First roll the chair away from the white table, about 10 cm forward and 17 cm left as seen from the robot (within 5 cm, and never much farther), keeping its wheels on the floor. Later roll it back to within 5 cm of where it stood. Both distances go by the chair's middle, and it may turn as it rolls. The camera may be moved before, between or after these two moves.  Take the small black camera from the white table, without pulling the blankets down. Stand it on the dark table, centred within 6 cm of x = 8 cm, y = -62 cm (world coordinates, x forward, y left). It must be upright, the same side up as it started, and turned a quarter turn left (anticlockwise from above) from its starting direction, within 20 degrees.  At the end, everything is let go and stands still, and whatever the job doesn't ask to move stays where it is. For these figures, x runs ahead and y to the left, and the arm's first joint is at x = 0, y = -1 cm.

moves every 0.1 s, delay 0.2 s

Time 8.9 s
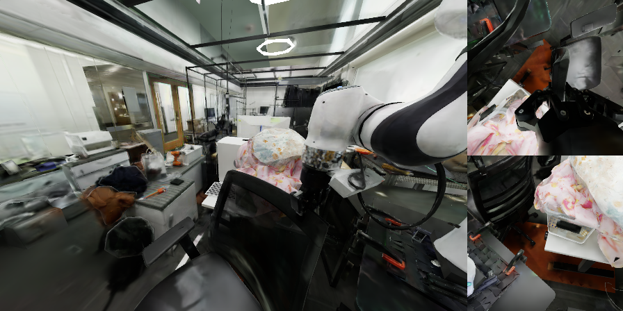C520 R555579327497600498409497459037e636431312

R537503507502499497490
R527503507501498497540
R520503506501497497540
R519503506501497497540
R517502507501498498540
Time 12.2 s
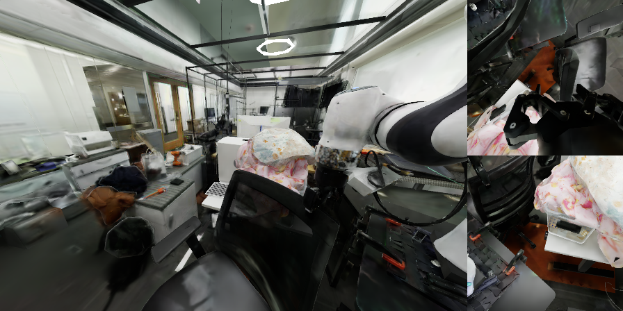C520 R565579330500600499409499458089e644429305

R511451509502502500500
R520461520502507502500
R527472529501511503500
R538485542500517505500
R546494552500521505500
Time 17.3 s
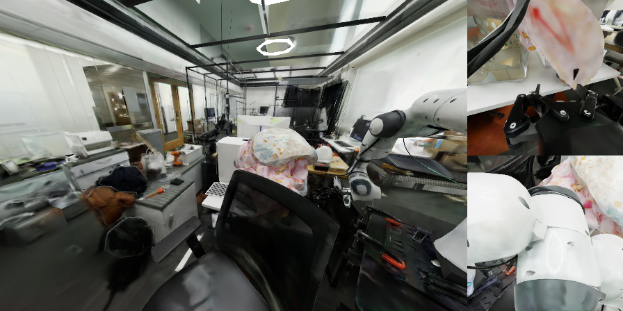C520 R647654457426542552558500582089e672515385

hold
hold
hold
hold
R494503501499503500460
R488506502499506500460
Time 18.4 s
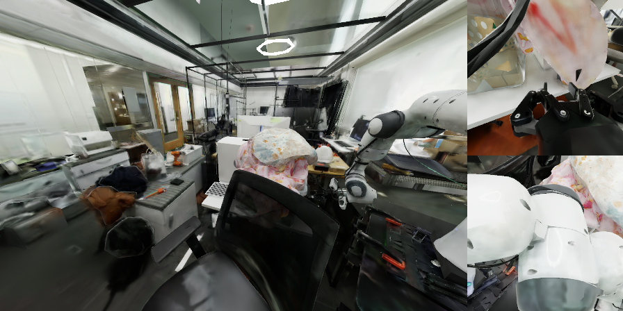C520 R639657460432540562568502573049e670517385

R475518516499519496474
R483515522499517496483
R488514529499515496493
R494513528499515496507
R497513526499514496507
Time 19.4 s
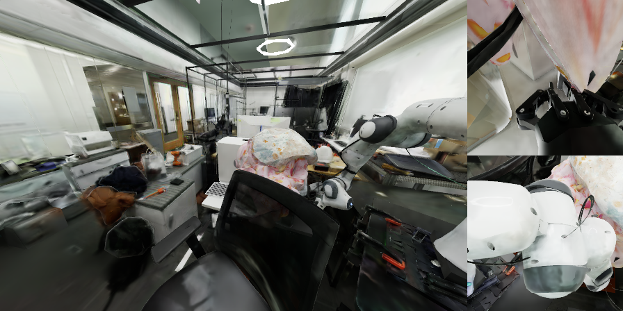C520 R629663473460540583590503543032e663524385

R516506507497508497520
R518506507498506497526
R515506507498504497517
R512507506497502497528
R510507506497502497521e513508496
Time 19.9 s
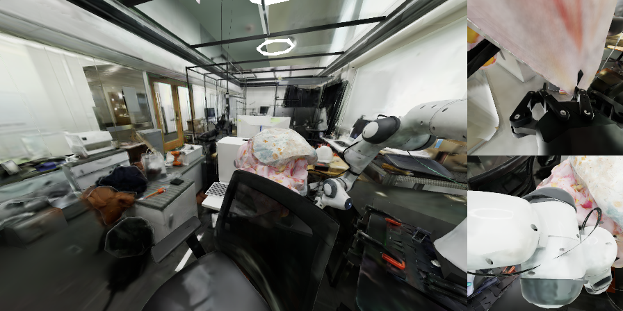C520 R635663477467540586594502535065e666526384

R506507503497501498512e512507496
R504506501498501498500
R502506499498501498500
R499507497498500498500
R497506497497500498500
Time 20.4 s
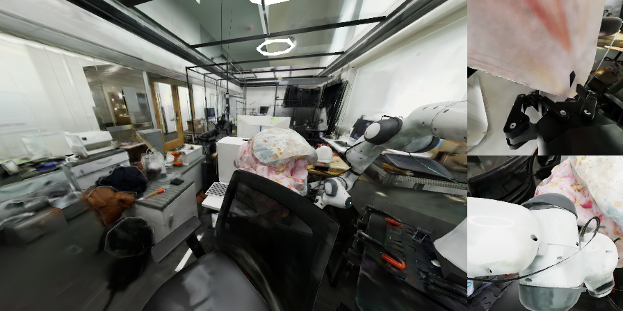C520 R639663479469540586594502533090e669527383

R497505497497500498500
R498504498
R500502499
R501502499
hold
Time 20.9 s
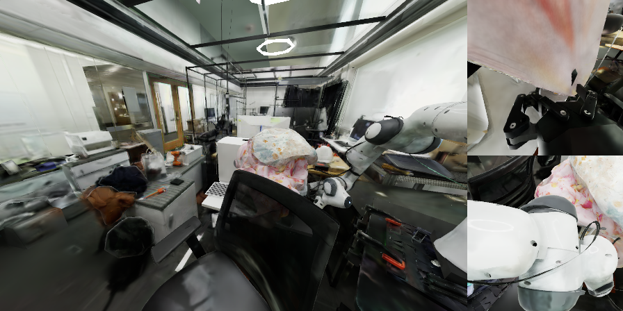C520 R638664479469542585594501533090e669528383

hold
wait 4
R499499505
R497499510
R496499515
R494500517
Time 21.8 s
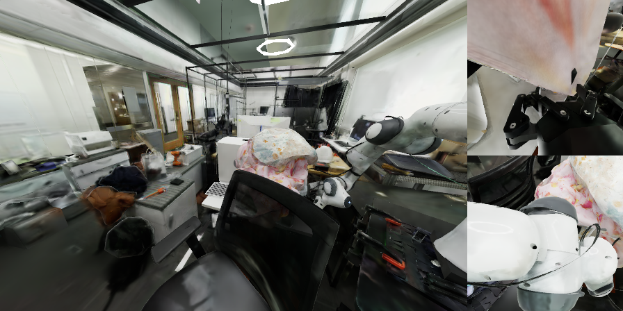C520 R638665479470543585594501533090e670529383

R492501519
R490502520
R489503521
R489503521
R491503515
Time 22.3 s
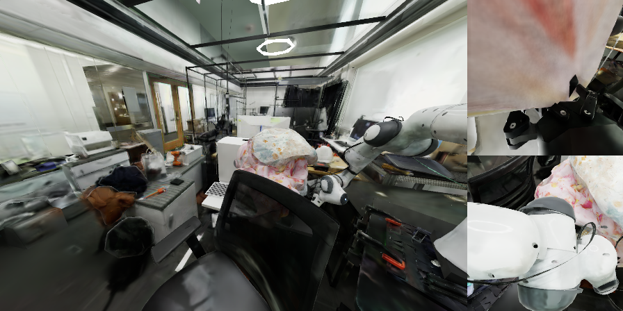C520 R637664486470543585594499533090e668531383

R493503510
R495503505500500502473
R496502503500500502473
R496502502500500502475
R496501502500500502484
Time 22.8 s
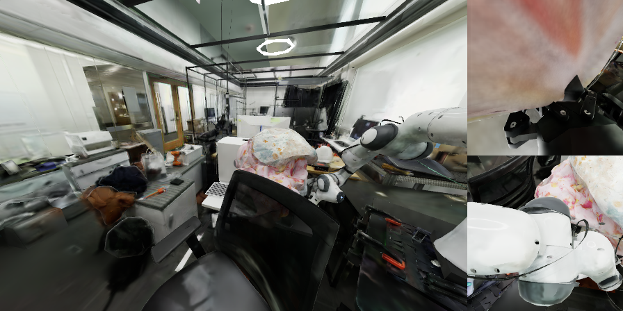C520 R635664489471543586594499533083e665534382

R496501501500500502484
R496501500500499501484
R497501499
R497501498
R498501498
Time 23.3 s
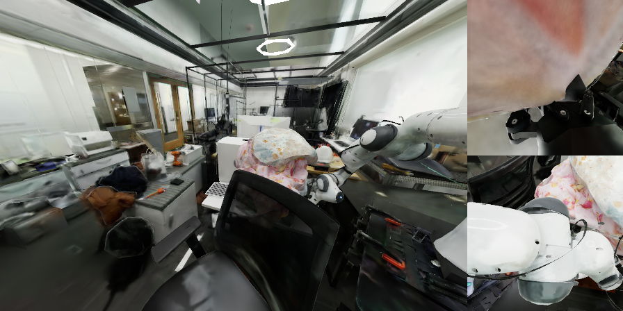C520 R635664490471542586595500533078e664535382

R498501498
R499501498
R499501498
R499501498
R499501498
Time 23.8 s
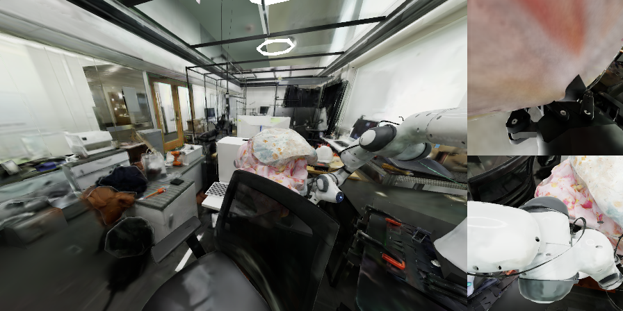C520 R635664490470542586594500533078e664535382

R499501498
R499501498
R499501498
R499501498
R499499491
R500497485
R500495477499498501490
R500494469499497500490
R502493459499492500490
R504492452499487500490
R509489447498483500490
R513486445498481500490
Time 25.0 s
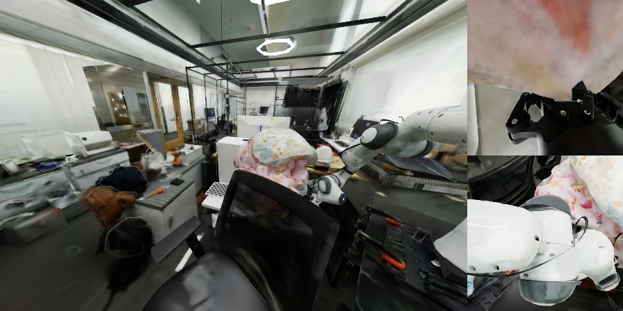C520 R633664483463541583591500540078e666531383

R519481445498479500490
R523476447499477500490
R528467451500476501490
R531459455500476501490
R534447462501480502490
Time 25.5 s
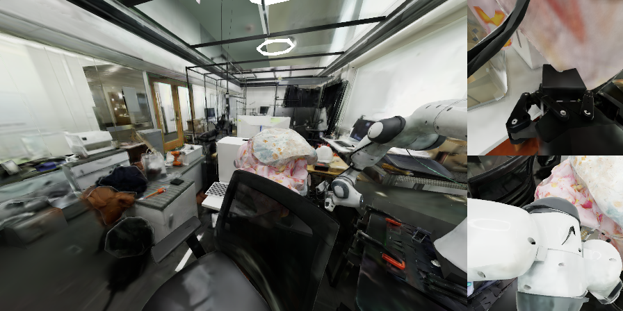C520 R638664467443544570578500563078e673524383

R535437467502483502490
R533433474502488503490
R529433478503492503490
R521441483503495503490
R514448485503497503490
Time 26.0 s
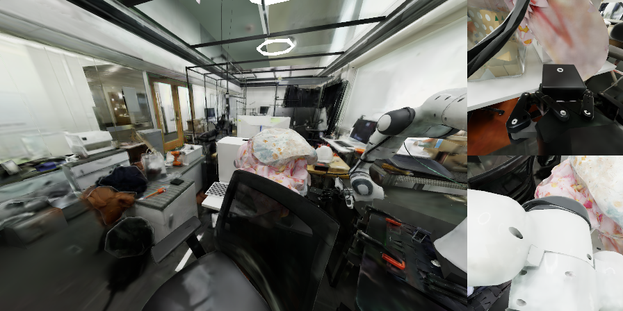C520 R653654455428546553560501580078e680513383

R505460489503499504490
R500468492503500504490
R497473495504500504490
R497476496504500503490
R498476498504500503490
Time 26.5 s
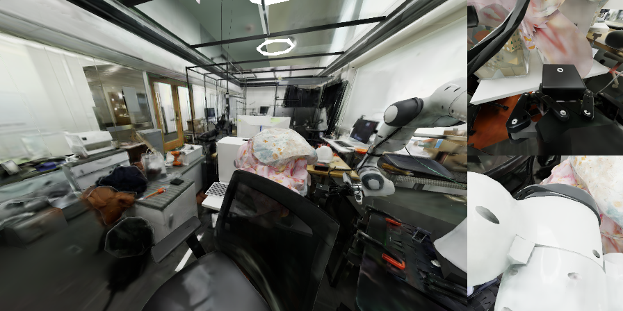C520 R659646452426546550557502582078e683504382

R498476499504500503490
R499478499504500502490
R500484498503501501490
R499491497
R498498497
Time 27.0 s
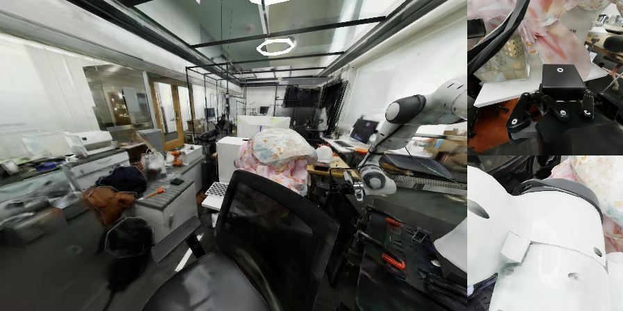C520 R658640452425543551557502582078e683501382

R498502499
R498504501
R500504503
R501504504
R502504503
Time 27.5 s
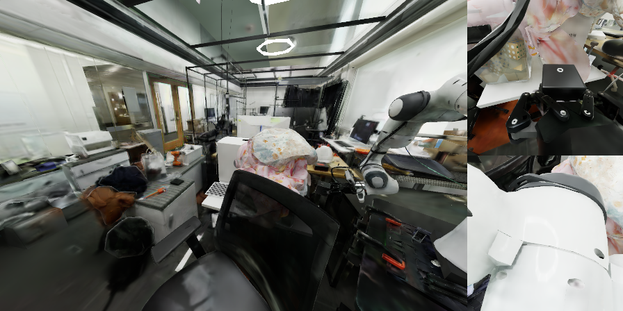C520 R658639451425542551557501582078e684499381

R502504503
R502504503
R502504503
R502504503
R502504503
R501504502
R501503501
R501502501
hold
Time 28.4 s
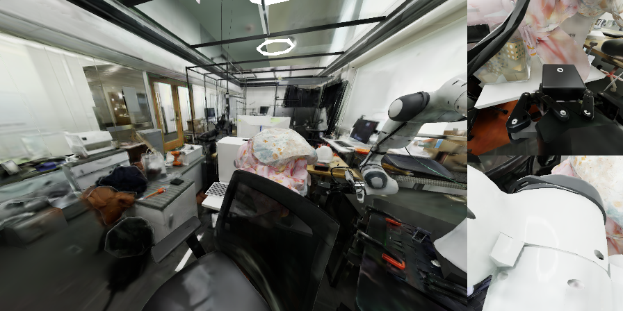C520 R658639451425542552557501582078e684500381

hold
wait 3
R506500499500501500490
R512500499500503500490
R526499498500507500490
R537499498500510501490
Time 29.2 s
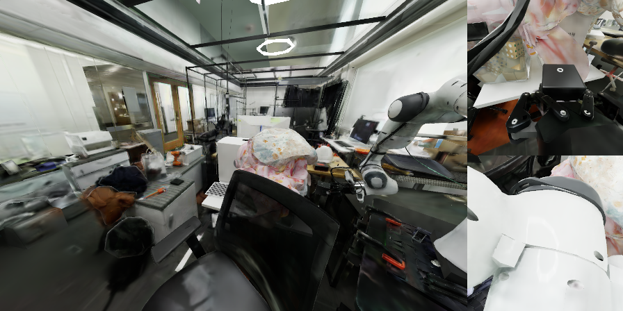C520 R658640452426543552558500582078e685500381

R552499496500514501490
R562498494500516501490
R572498493500519501490
R577496492501521502490
R579496492501522502490
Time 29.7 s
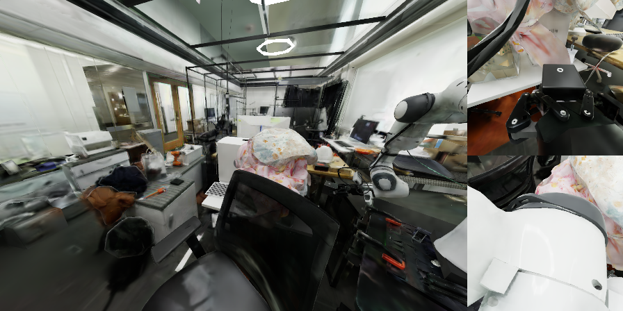C520 R676641452435544562569500572078e690500379

R579495492501523502490
R573495494501521502490
R568496495501520502490
R557497498501516502490
R549498500500514503490
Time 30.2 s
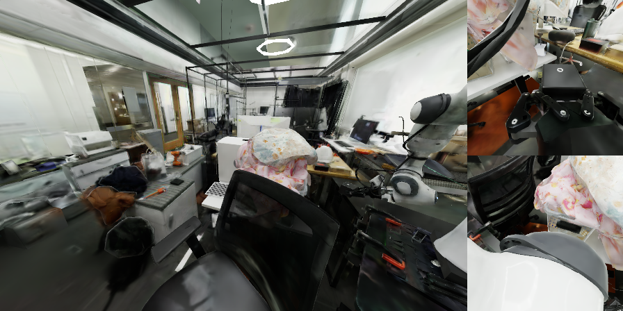C520 R710640450459543580588499547078e701501373

R538503501500511503490
R532507501500510503490
R523516501499507502490
R518523501499506502490
R511526501499503502490
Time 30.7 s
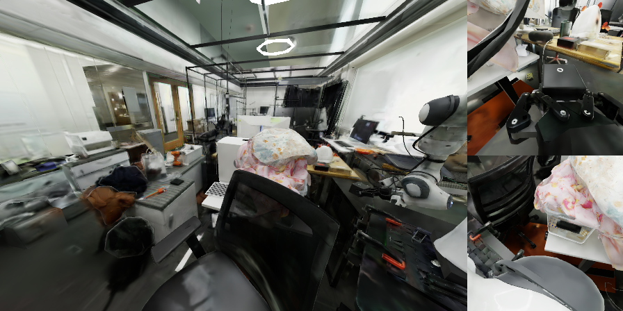C520 R726641450471542586594499533078e706503370

R507526502
R505520502
R504513503
R504506502500501502514
R505502501500501502511
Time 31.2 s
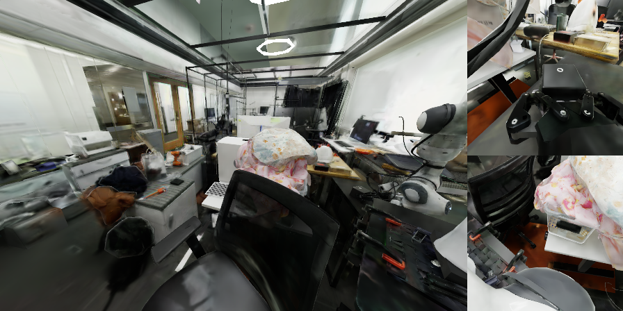C520 R727649450472543586595499531078e707509370

R504501500500501502511
R503502498499501502505
R501502497496501501500
R500502496493501500500
R500501495487501498500
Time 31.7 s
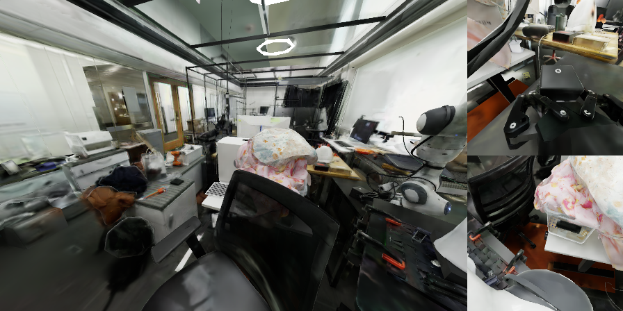C520 R729648451473542587595499530089e707510370

R498498495481500497500
R495494494475500495500
R493490492471499494500
R491488490469499494500
R492488488468499493500
